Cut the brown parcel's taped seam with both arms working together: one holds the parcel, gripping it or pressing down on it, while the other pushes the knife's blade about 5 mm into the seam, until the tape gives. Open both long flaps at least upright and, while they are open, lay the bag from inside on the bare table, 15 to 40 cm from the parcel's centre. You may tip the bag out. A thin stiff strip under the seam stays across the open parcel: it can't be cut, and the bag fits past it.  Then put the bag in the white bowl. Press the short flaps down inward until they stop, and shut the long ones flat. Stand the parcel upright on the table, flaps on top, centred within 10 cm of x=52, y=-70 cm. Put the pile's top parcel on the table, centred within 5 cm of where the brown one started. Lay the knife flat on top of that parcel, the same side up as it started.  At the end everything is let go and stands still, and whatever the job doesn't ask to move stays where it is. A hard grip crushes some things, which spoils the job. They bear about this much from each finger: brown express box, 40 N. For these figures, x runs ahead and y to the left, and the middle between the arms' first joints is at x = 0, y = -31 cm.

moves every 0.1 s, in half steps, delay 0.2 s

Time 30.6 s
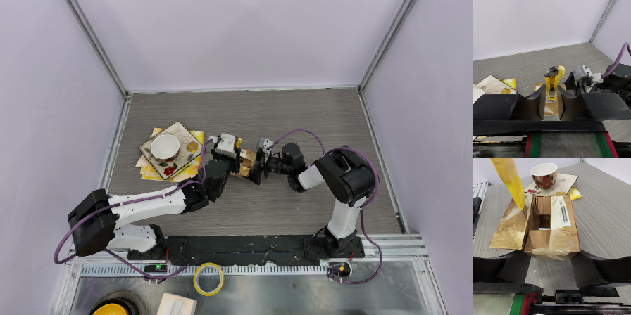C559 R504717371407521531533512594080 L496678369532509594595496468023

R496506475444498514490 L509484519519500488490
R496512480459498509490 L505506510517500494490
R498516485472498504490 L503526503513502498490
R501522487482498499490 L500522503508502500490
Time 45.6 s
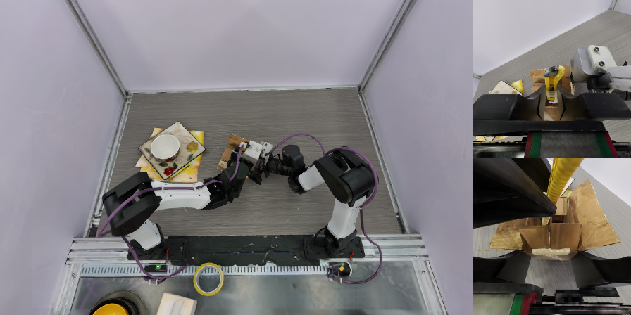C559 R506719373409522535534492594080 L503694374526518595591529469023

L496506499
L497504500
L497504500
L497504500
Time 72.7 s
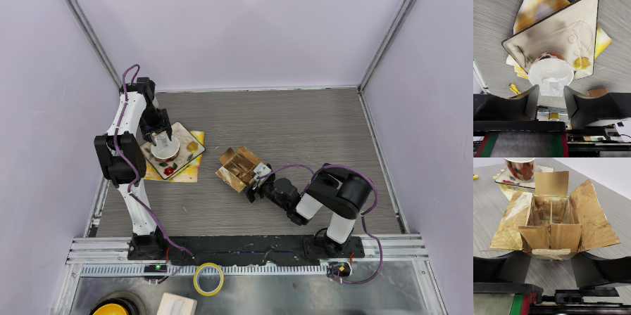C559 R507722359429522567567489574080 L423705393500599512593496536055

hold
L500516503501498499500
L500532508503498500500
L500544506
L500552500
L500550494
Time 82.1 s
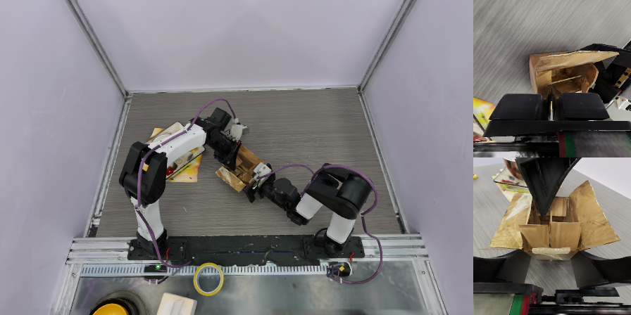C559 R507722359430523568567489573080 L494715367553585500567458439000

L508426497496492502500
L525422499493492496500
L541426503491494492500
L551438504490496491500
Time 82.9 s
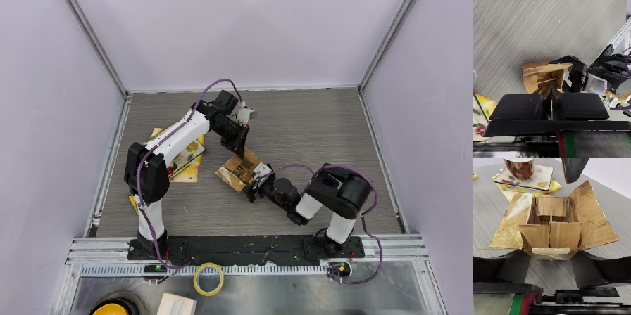C559 R507722359430523568567489573080 L503697371558581501565454439000

L494506495492496503500
L496504496494494503500
L496504496494496503500
L497504497
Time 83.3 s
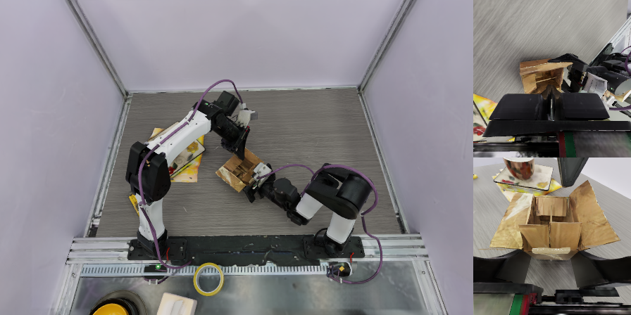C559 R507722359430523568567489573080 L503698369557582498565453441000

L497504500
hold
hold
hold
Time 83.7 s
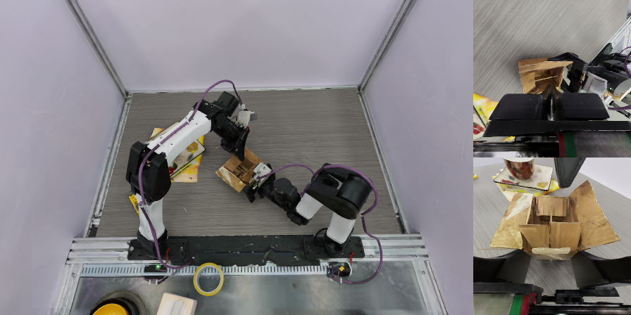C559 R507722359430523568567489573080 L503698369556583497567453442000

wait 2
L536496487489498482500
L574492476476498464500
L584500465476500464500
L580514454480502471500
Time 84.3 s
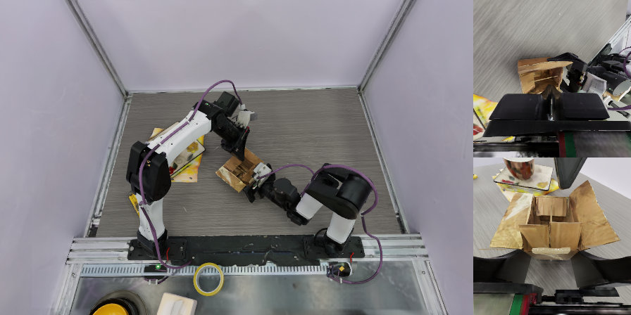C559 R507722359430523568567489573080 L504698368558581496566450444000

L546538458488502486500
L522550474493502496500
L497550497503500506500
L484550515513498512500
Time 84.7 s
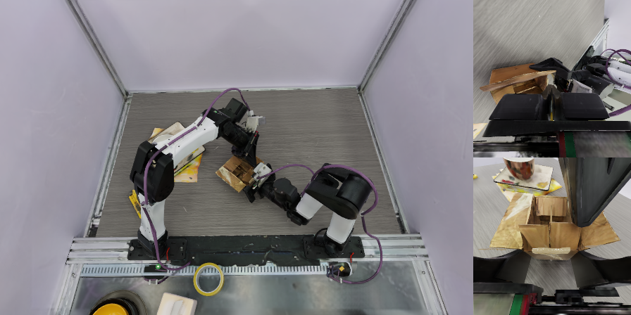C559 R507722359430523568567489573080 L514701362566574489560438449000

L482550519519498518500
L482554522525498523500
L485556519525500520500
L488564513521502519500
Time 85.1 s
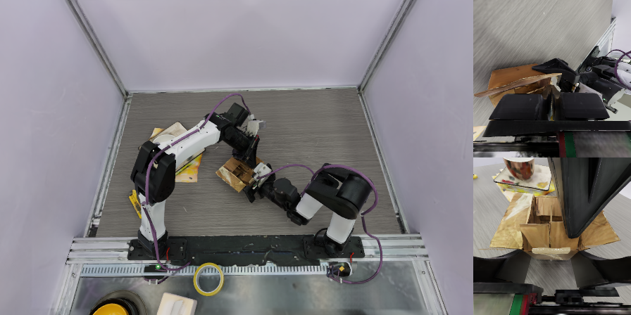C559 R507722359430523568567489573080 L514705363564577492563442448000

L487570505515502516500
L487572502512502516500
L489560500510502512500
L492548503509502508500
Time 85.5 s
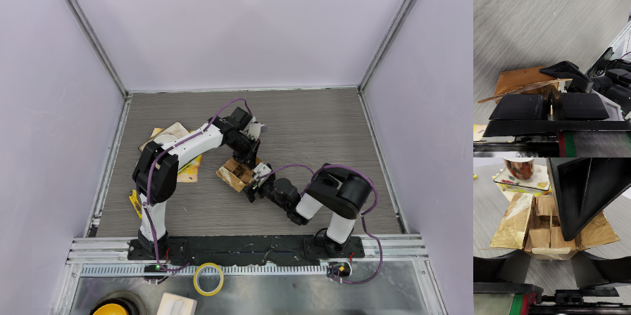C559 R507722359430523568567489573080 L513711364558581497566450444000

L484554496505502513500
L476560491504502517500
L473538491505502521500
L471516493508502524500
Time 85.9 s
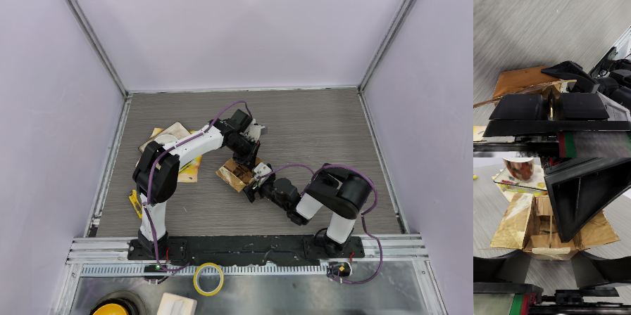C559 R507722360430523568567490573080 L513712364558582497566451444000

L471492493510504525500
L471470490511508524500
L459450503509506517500
L447438519507504510500
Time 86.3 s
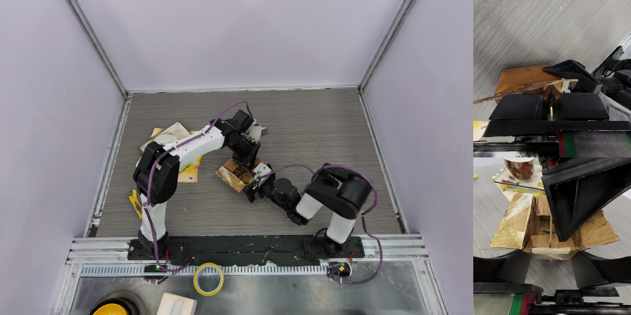C559 R507722359430523567567489573080 L511712363553585498569456442000

L439432534509500505500
L433424549510496501500
L449440537511498500500
L468458517508502500500
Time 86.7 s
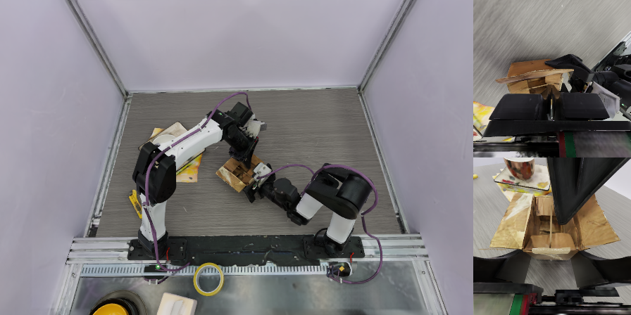C559 R507722359430523567567489574080 L507705366549587499570460441000

L484478496504504501500
L490480493506504500500
L494478497507504498500
L496478499507504498500
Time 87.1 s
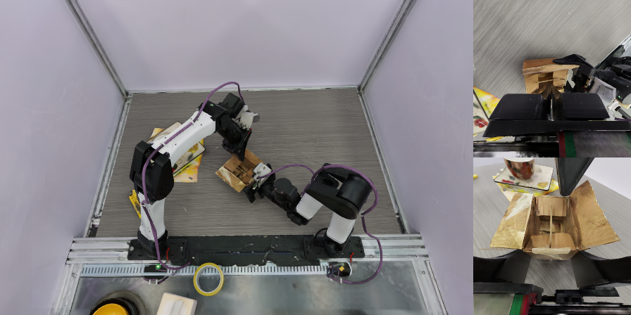C559 R507722359430523567567489574080 L503701370549587501571461442000

L496480499507504498500
L497482500507502498500
L499486501
L499494501
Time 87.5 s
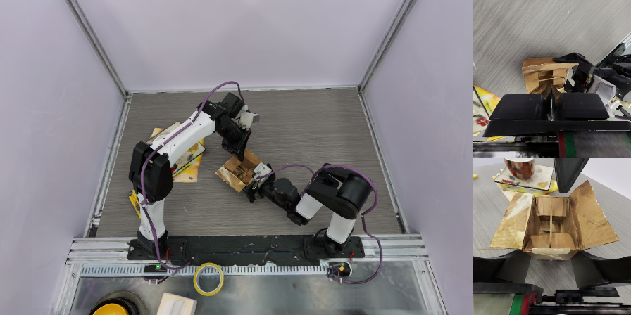C559 R507722359430523567567489574080 L502700369549587501570461440000

L500502503
L499508504
L499508504
L500508503
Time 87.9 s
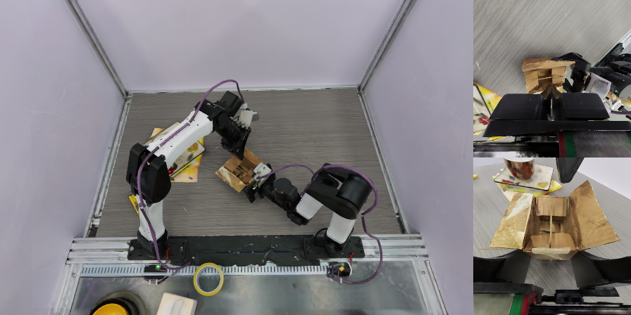C559 R507722359430523567567489574080 L502697369550586503570462439000

L500506503
L501506501
L500506503
L501506501
L501506501
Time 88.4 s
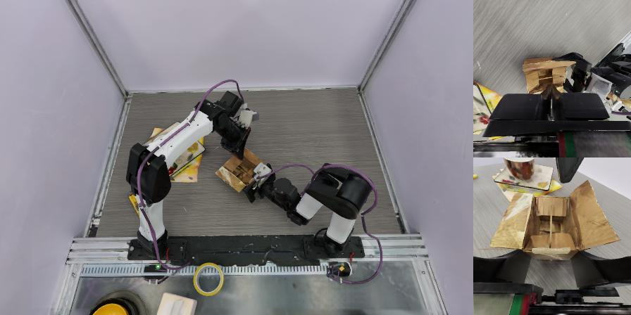C559 R507722359430523567567489574080 L502697369550587504570462439000

L501506501
L501506501
L501506501
L500506500
L500506500
L500506500
L528494531496500502500
L558484564494498503500
L577490587501500499500
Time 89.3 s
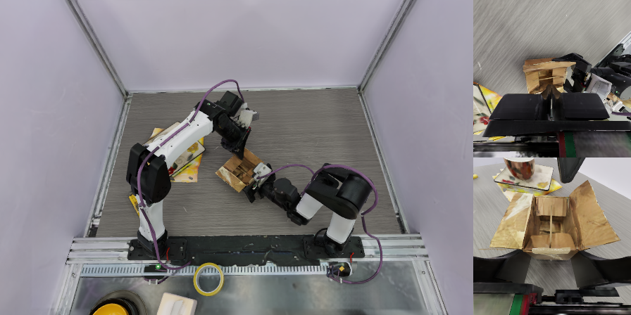C559 R507722359430523567567489574080 L502697370550587504570463439000

L573506578503500497500
L534532531
L514544508
L497554492494498503500
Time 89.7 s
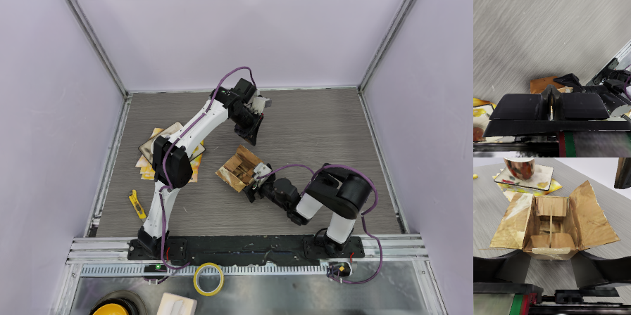C559 R507722359430523567567489574080 L515698385552585507568463437000

L497558492494498503500
L486530479
L477500468
L466474458
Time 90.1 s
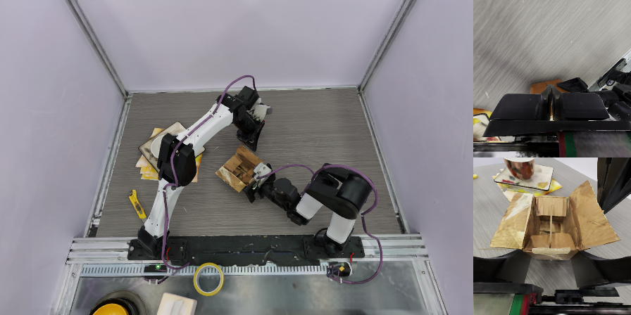C559 R507722359430523567567489574080 L514709385549587502570462439000

L461444453508498494500
L461444456508498494500
L463456458510498493500
L466482463507498495500
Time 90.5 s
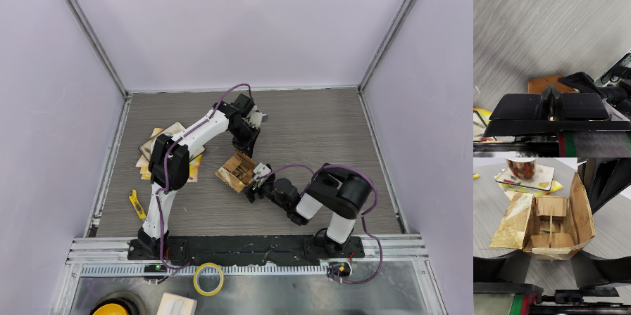C559 R507722359429523567566489574080 L510710378548588501570462439000

L470502470504498496500
L473524473500498500500
L469544469493498505500
L469544469489498506500
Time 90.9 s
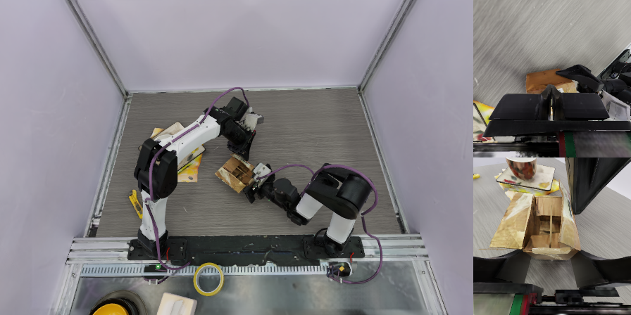C559 R506722359429523566566489574080 L507708374552585506568463437000

L470546470485498511500
L464550462479498516500
L457554452474498519500
L468522470484496515500
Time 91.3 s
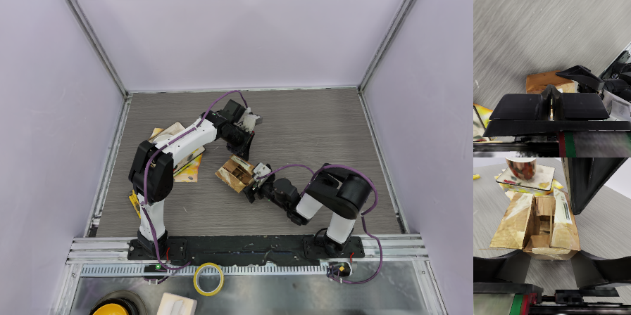C559 R506722359429523566566489574080 L507708374555583509567463436000

L477490490493494510500
L469484480502490507500
L461480472510488504500
L453478462521484501500
L446474455527484500500
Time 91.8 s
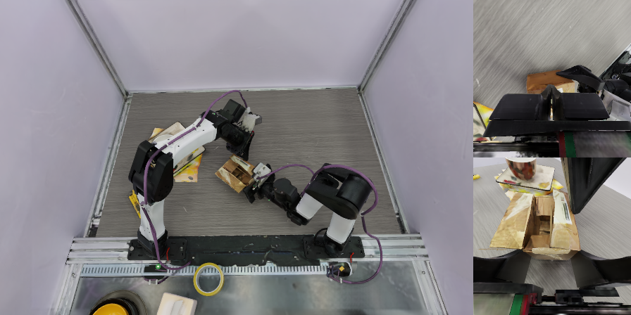C559 R506722359429523566566489574080 L506707374555583511568464437000

L423454427542482490500
L404436395553484481500
L408452399553484481500
L438464437552486480500
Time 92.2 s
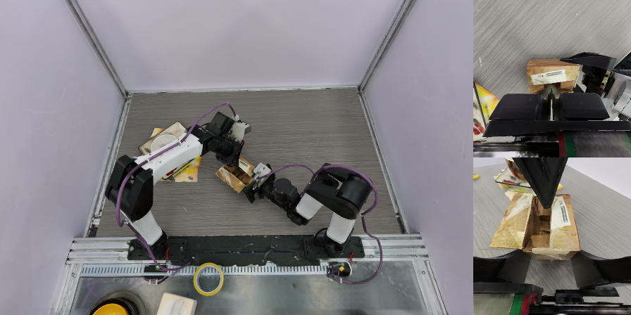C559 R507722359429523567566489574080 L495707363552582523573472437000

L469498472543488480500
L473534470533490484500
L481544480524492489500
L496534499519494488500
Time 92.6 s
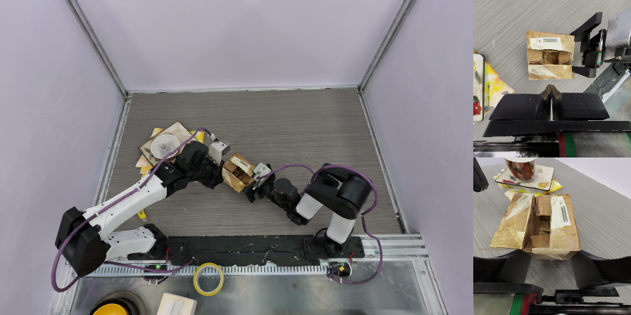C559 R507722359429523567567489574080 L483703349558570543573480434000

L505538515514494491500
L503556511507496495500
L509550517499496501500
L519534526493496505500
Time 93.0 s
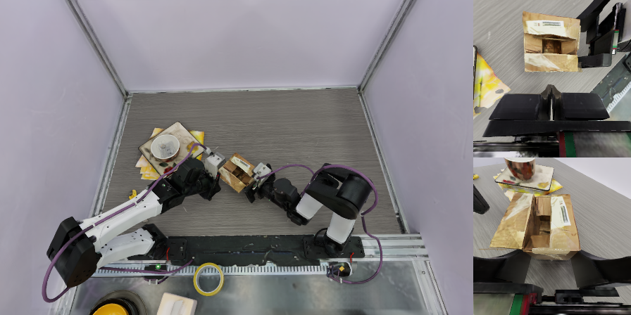C559 R507722359429523567567489574080 L481711345559565547573483434000

L551470563501496499500
L580404596509496490500
L586386604518498484500
L573412586516498485500
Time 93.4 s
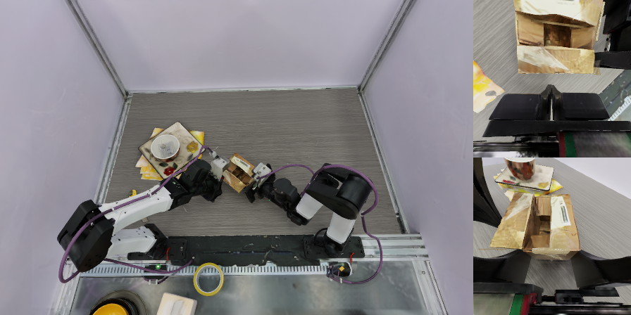C559 R507722359429523567567489574080 L484718348555572543574483435000

R485498486499490501490 L551458560512498487500
R484498485499488501490 L537486545509498490500
R484498485499490501490 L521514527505498494500
R485498486499490501490 L511528518504498496500
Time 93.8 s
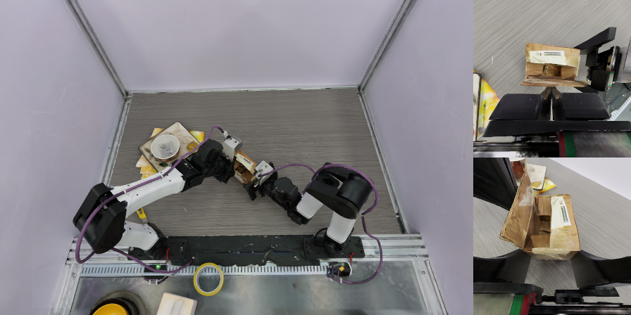C559 R509722362433523571571489570080 L494709360558567547573483434000

R485498486499490501490 L509518517505498494500
R485498486499490501490 L508512515507498493500
R485498486499490501490 L503510508504498496500
R487498488500492500490 L497508503500498497500
